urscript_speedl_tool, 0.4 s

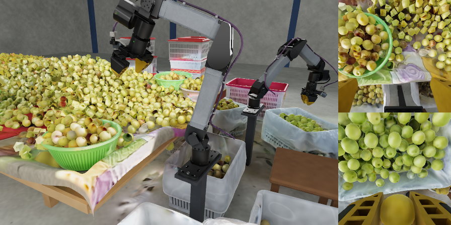R 881 459 1455, -4 100 -2, 6 -1 -100, 30. L -142 153 835, -39 88 25, 54 0 84, 93. Camera 823, 0 34 94, 100 0 0

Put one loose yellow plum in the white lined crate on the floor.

speedl(in_tool([0.003, 0.001, 0.028, 0.01, 0.01, 0.01]), a=5) # right
rq_move(182) # right
speedl(in_tool([0.000, 0.000, 0.000, 0.00, 0.00, 0.00]), a=5) # left
rq_move(0) # left
